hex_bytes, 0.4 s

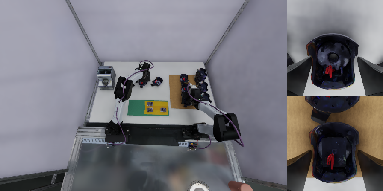R 354 930 439, 4 79 61, 100 -1 -5, 87. L -39 937 661, -6 87 48, 99 1 10, 86. Camera 966, -3 88 47, 100 3 0

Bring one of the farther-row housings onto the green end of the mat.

8008008008008008000007FA7FB7FF800800800032
